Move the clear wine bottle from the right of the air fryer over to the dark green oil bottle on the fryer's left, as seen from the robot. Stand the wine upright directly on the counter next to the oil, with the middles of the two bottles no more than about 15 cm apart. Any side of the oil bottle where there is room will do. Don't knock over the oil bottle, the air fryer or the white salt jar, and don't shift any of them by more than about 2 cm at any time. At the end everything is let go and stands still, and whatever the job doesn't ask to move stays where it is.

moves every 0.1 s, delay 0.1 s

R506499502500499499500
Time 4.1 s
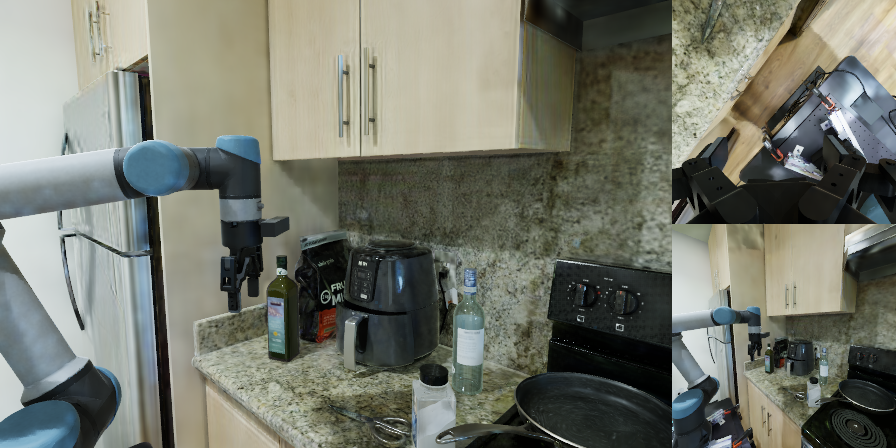C507 R454562437500600501482501402085

R512499505500499498500
R529497511501497494500
R541496516501495491500
R560493523502491484500
R569493527502488480500
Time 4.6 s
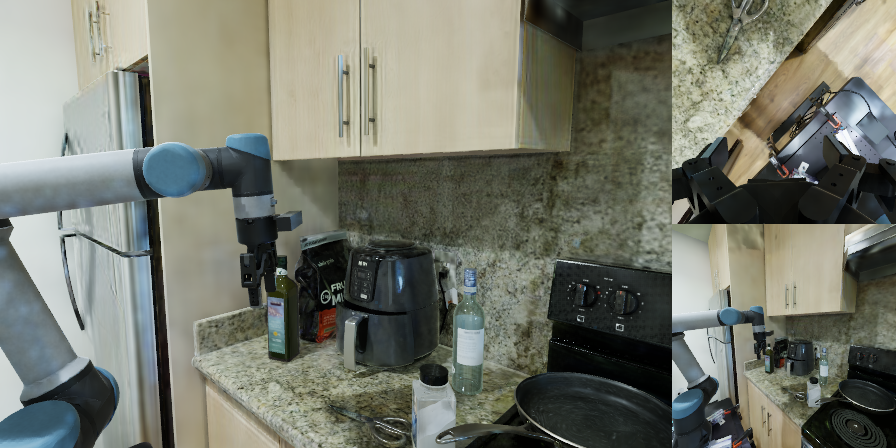C507 R466560441509600502487503401085

R575493530503486475500
R573494530503485474500
R570495529504485473500
R569496529504484474500
R569498529504484474500
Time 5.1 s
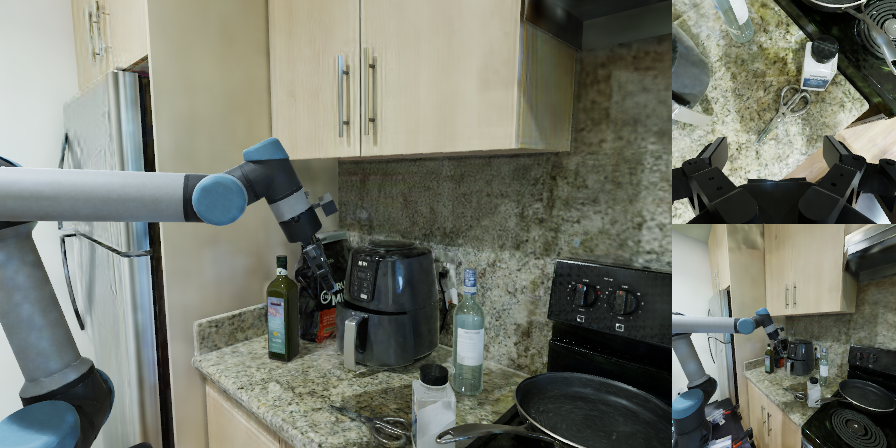C507 R495556453542590511508509401085

R569499529503484474500
R571501530503485474500
R572502531503486475500
R573504531503488479500
R571505531502489481500
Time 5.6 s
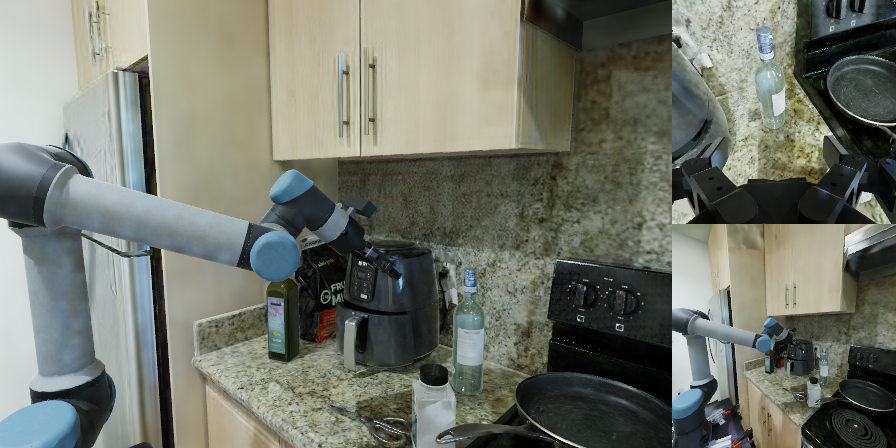C507 R530554468572562532537504407085

R561506527501493488500
R551508523501496494500
R533506515
R523506511
R509504505
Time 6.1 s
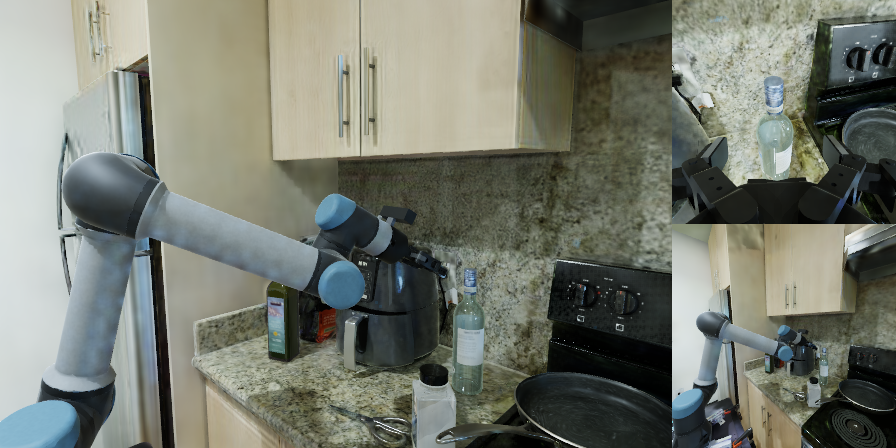C507 R554555479577550539545500411085

R504504503
R499503501
R499503500
R499503500
R499503500
R500502500
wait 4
R505503502500500500481
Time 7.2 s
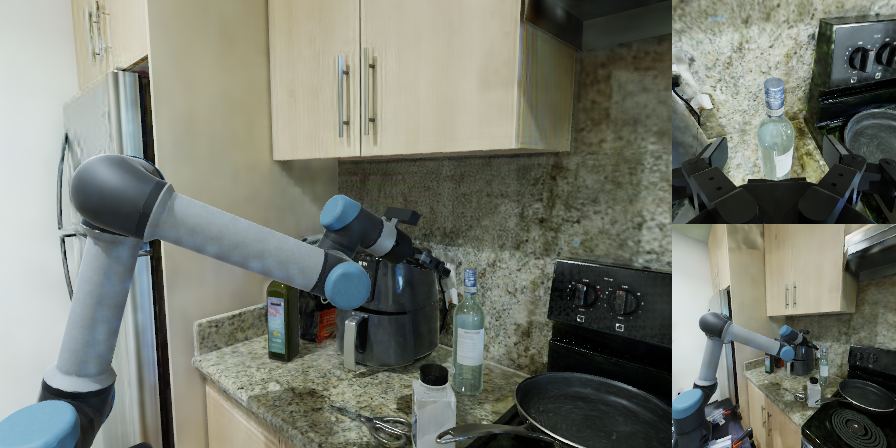C507 R556556480577550540545501411085

R509506505500500500481
R522513512500500500482
R531516516
R541521521
R543522522
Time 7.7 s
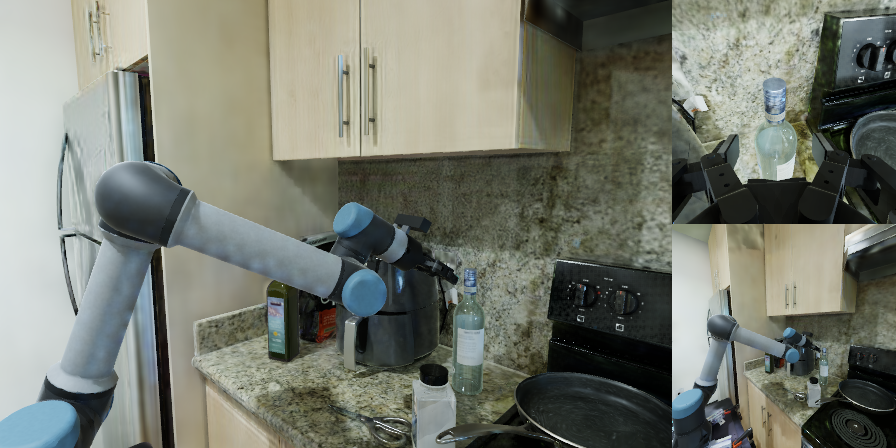C507 R564562484577551540545501411066

R541522521
R536519518
R528514514
R523511512
R515507508
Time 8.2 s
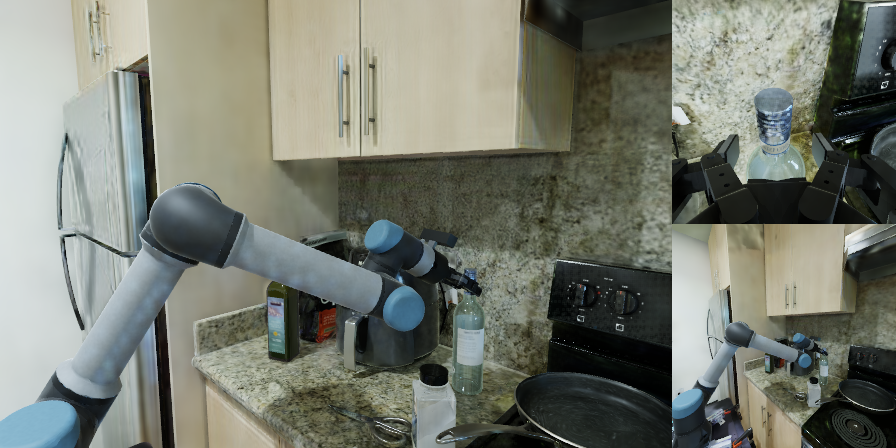C507 R579571492577551540545501411066

R510505506
R505501503
R503499502
hold
hold
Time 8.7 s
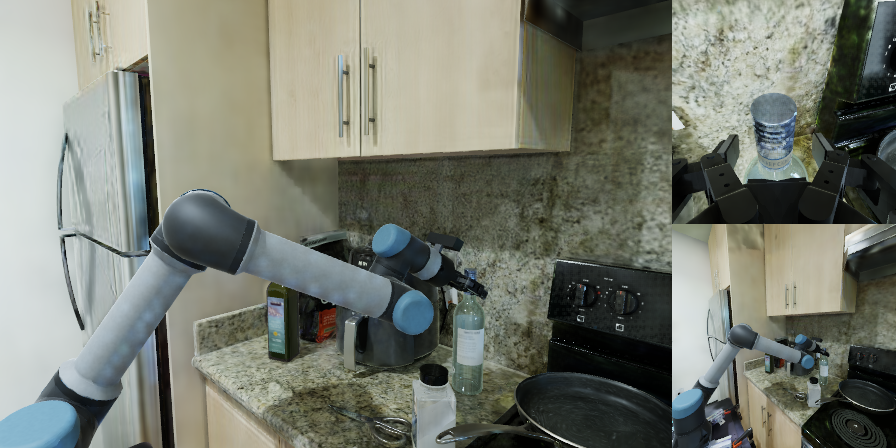C507 R583573494577550540545501411066

hold
hold
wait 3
R500500500500500500460
R500501500500500500460
R500501500500500500460
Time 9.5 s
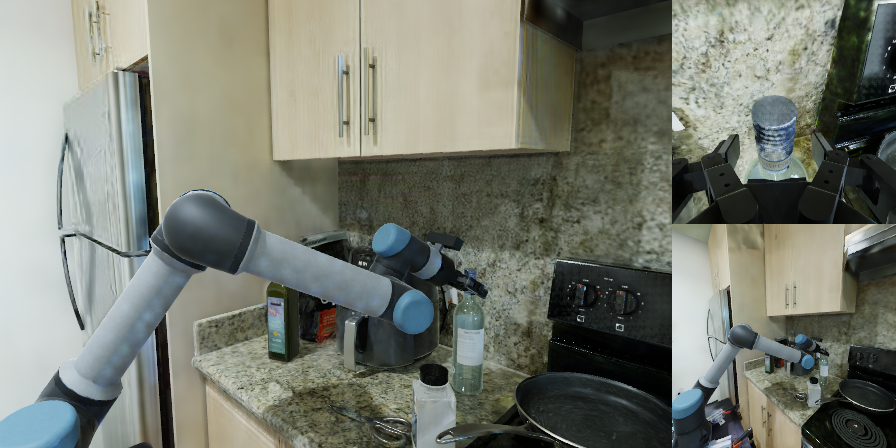C507 R583572494577550540545501411065

R500501500500500500460
R500500500500500500466
R500500500500500500472
R500500500500500500472
R500500500500500500472
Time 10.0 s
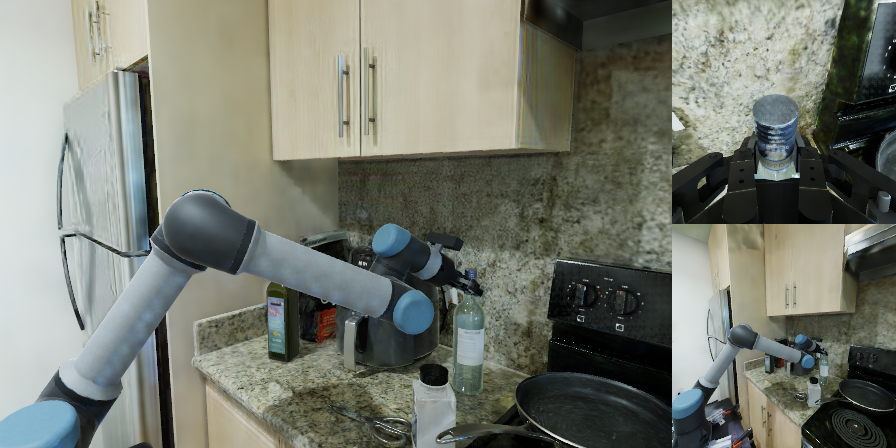C507 R583573494577550540545501411028

R500498500
R500496500
R500489500
R499483500
R497473499
R495467499
R484465496500499498490
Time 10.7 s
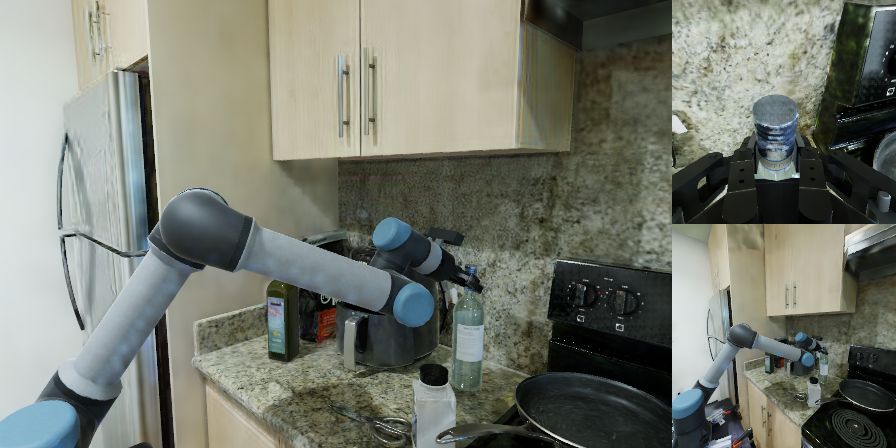C507 R583569494576551539545501411028

R474468494500497498490
R459477491500493498490
R452485490500490499490
R442492487500485499490
R439492486501483499490
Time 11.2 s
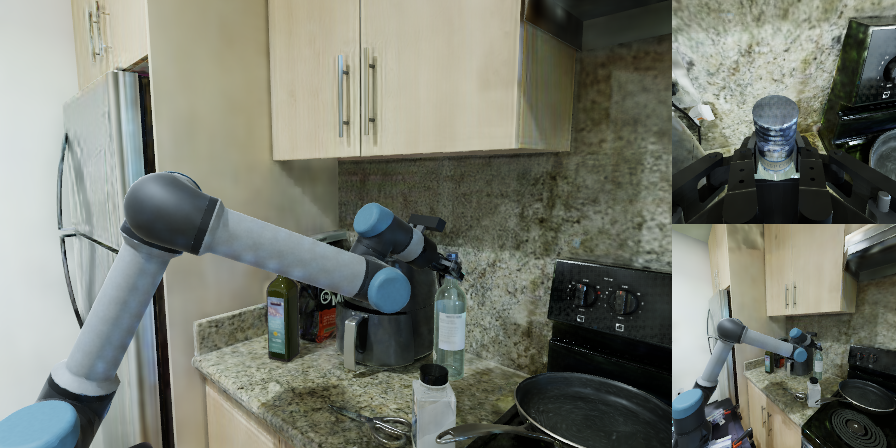C507 R568562491572551546553501415028

R435493486501480498490
R435493487501479498490
R433494487500477498490
R433494487500476499490
R433495490500477499490
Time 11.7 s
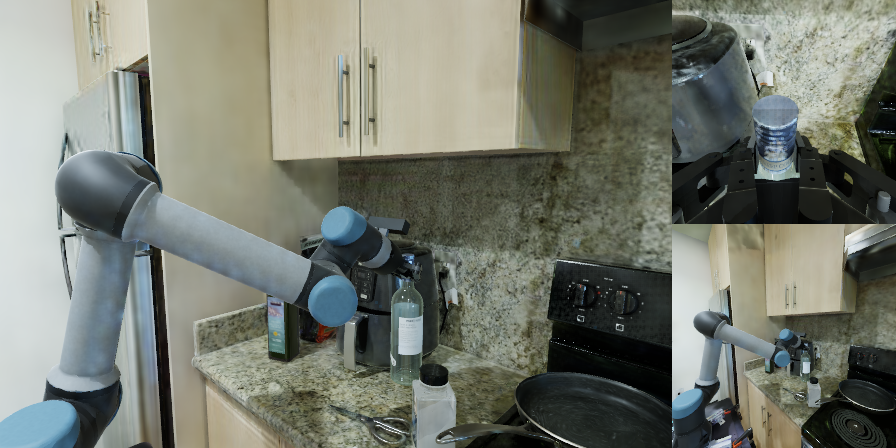C507 R539561485554551567578501437028

R433494493500477499490
R432495498501478499490
R432495501501479499490
R437496507501482499490
R442496510500485498490
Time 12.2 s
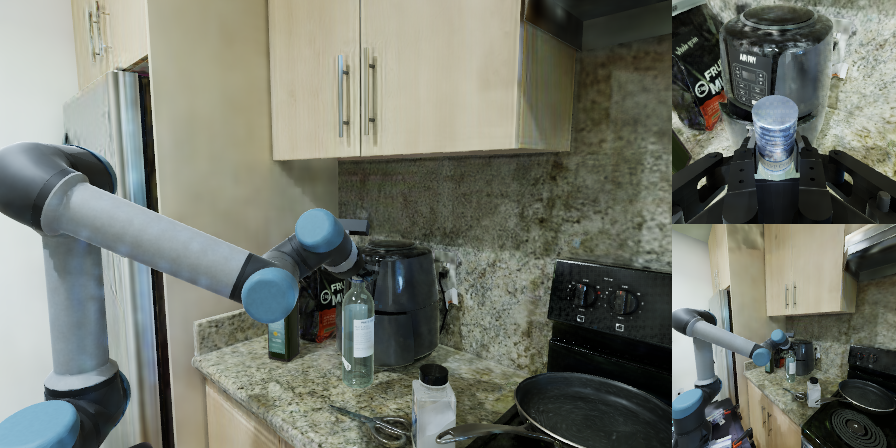C507 R509561484528550582594502467028

R453497511500489498490
R461497510500492499490
R474497508500495499490
R482497506501497499490
R491497503
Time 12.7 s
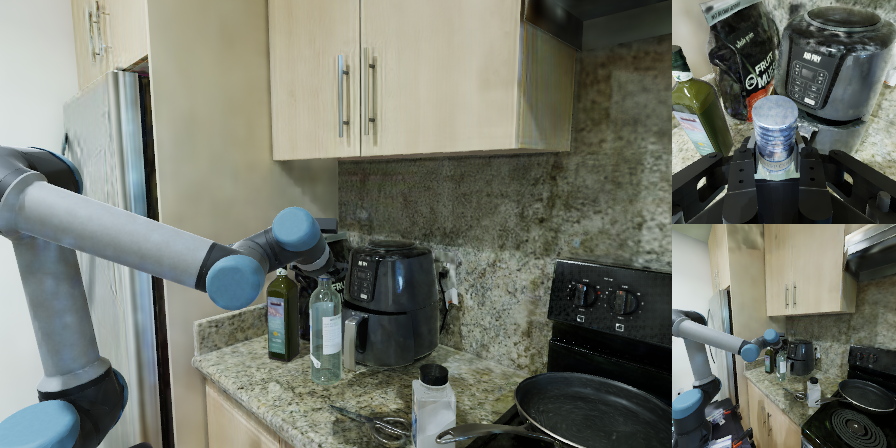C507 R491561488516551585598501481028

R495497501
R498497501
R498498501
R498498501
R498498500
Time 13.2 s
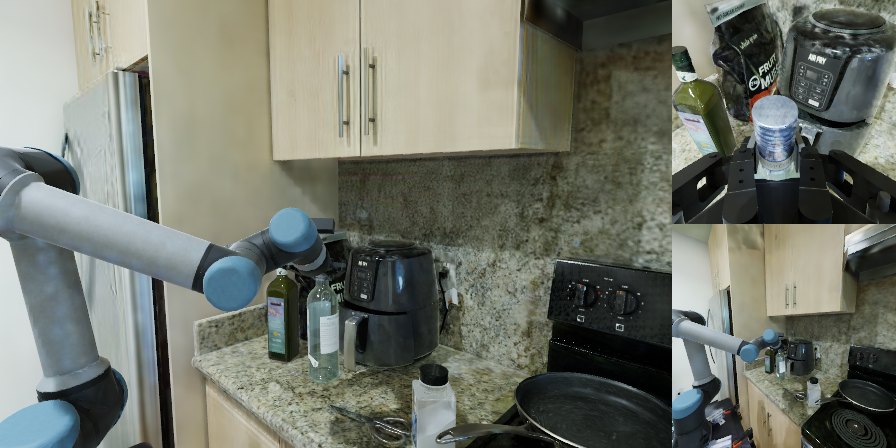C507 R490560488516550585598500481028

R499498500
hold
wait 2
R498499503
R497499507
R492500517
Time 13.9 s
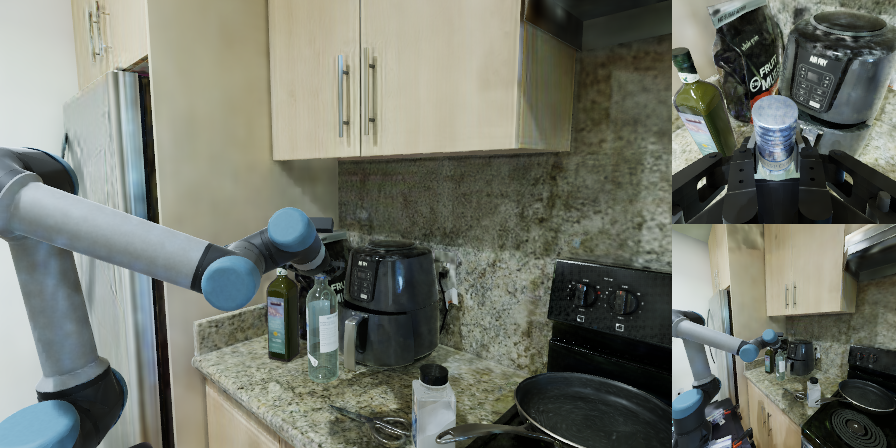C507 R489560489516550585598500482028

R489501524
R484504536
R482505542
R479509547
R479511546
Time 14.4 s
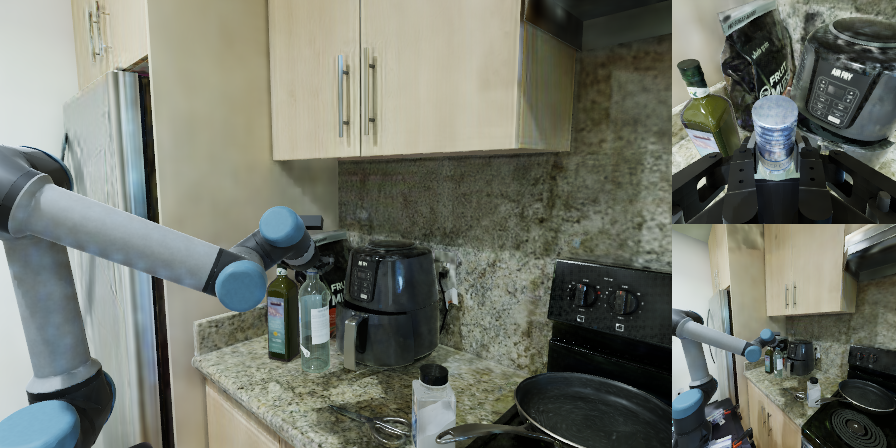C507 R483560503516549585598500482028

R482515541
R484518536
R490519524
R493521517
R498517508
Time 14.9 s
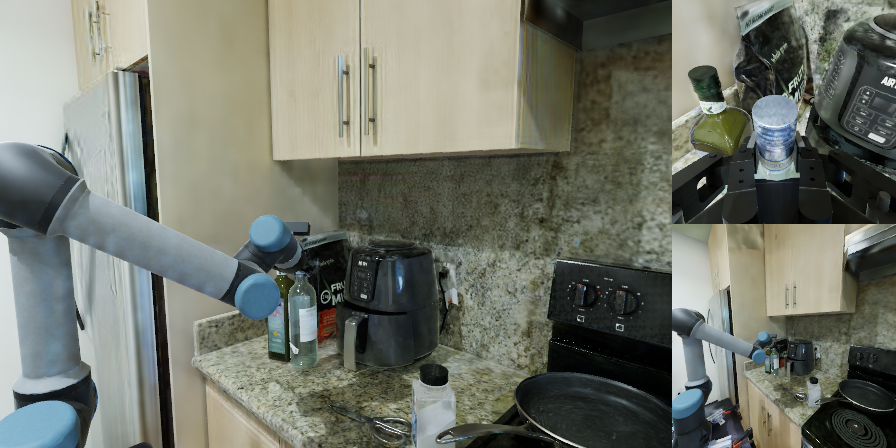C507 R476567518516549586598500482028

R499513505
R500507501
R500504500
R500502500
hold
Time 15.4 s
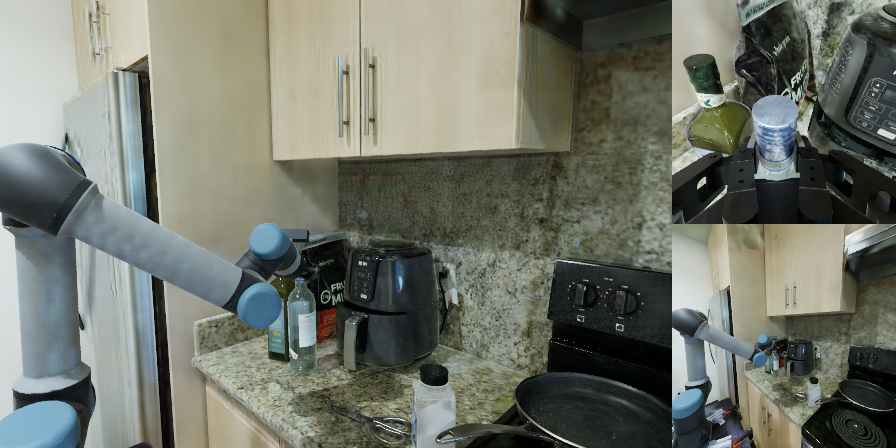C507 R475570520516549585598500482028

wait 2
R500502500
R500503500
R500504500
R500504500
R500503500
R500503500
R500503501
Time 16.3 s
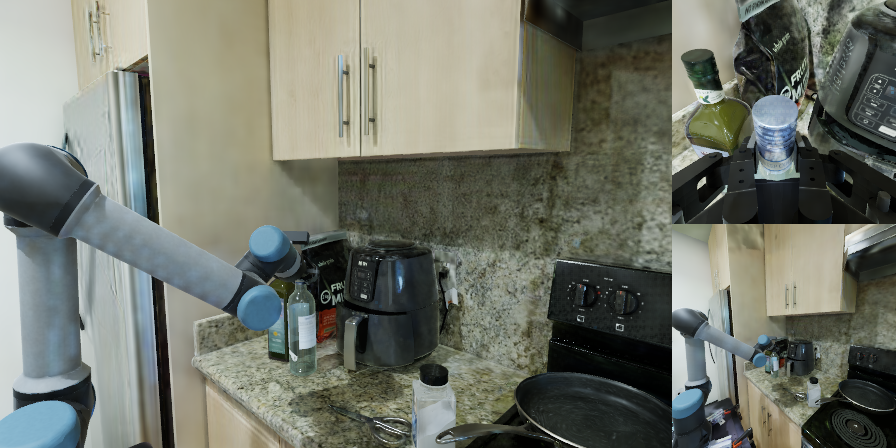C507 R475572520516550585598500482028

R500504501
R500504500
R501504500
R501503500
R501503500
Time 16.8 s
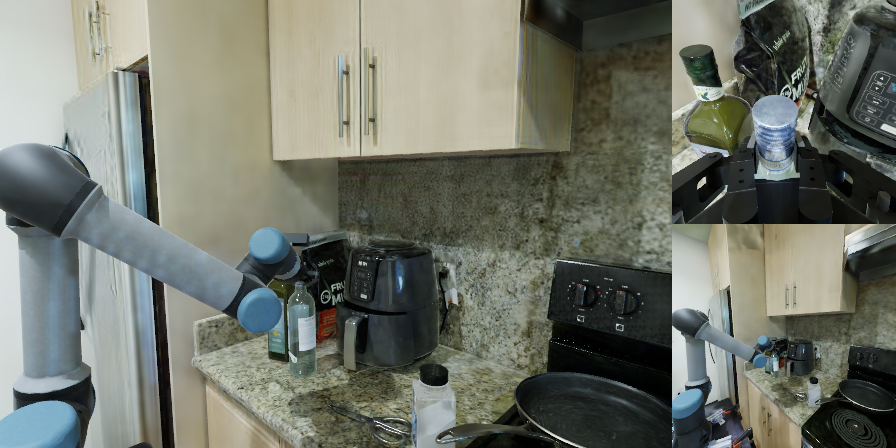C507 R475573520516550585598500482028

R500500500
hold
hold
hold
hold
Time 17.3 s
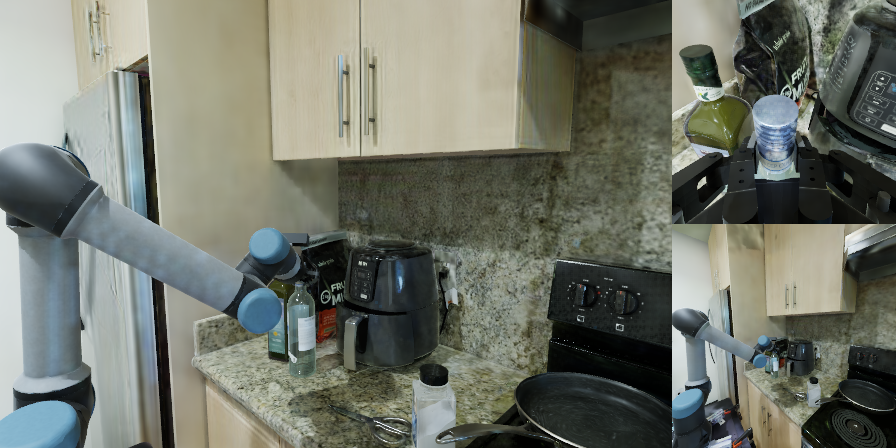C507 R475573520516550585598500482028

R501500500500500500540
R501500500500500500540
R500500499500500500540
R500500499500500500540
R499498496500500500536
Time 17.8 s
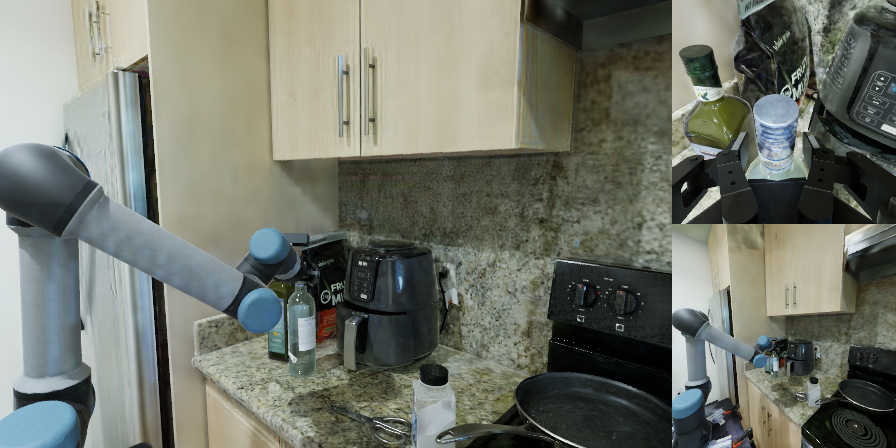C507 R475573520516550585598500482055

R499496493500500500524
R497490483500500500512
R495486475
R492479462
R490475455
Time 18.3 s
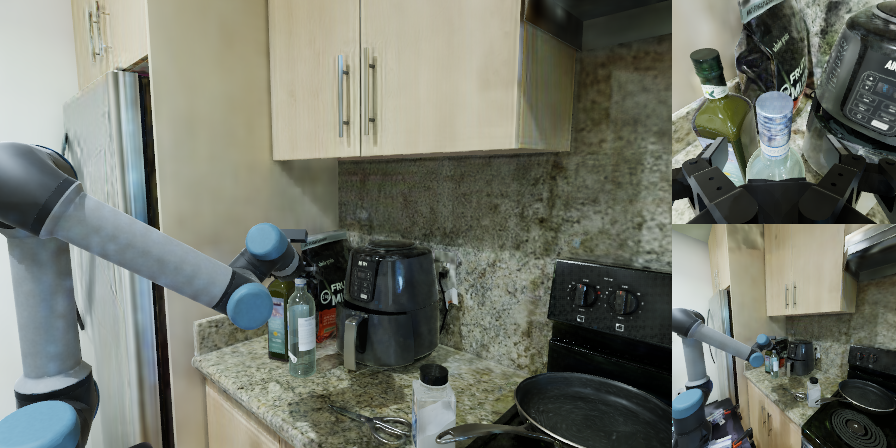C507 R474569513516550585598500482085

R490473452
R490474454
R493481466
R494487476
R497496490
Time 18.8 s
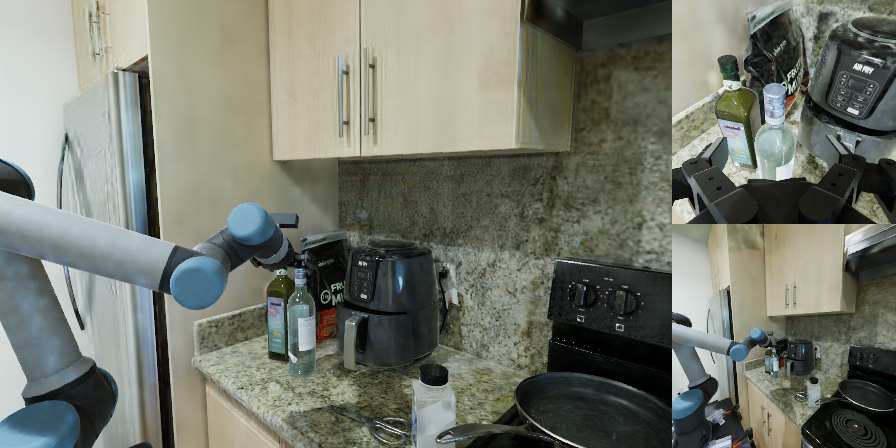C507 R471558496516550585598500482085

R499499496
hold
hold
hold
hold
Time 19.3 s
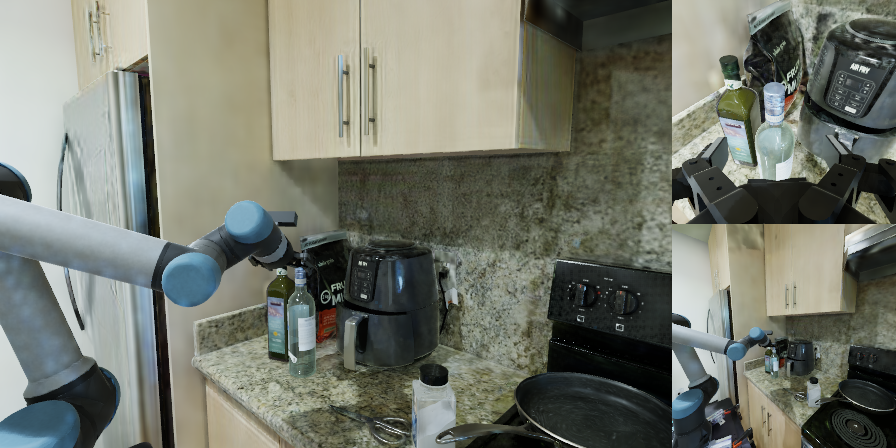C507 R470557493516550585598500482085

hold
hold
hold
hold
hold
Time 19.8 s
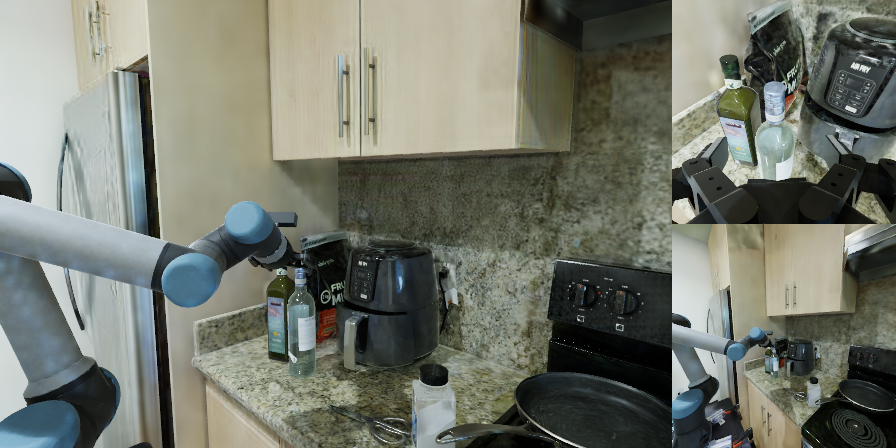C507 R470557493516550585598500482085

hold
hold
hold
hold
hold
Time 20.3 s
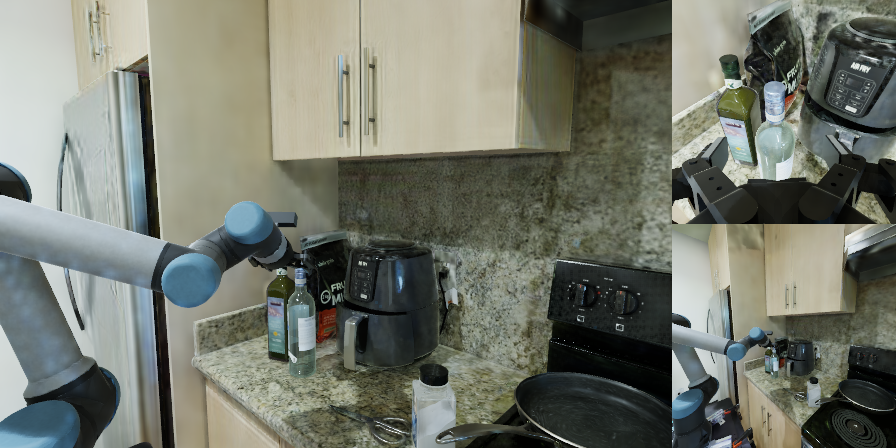C507 R470557493516550585598500482085

done
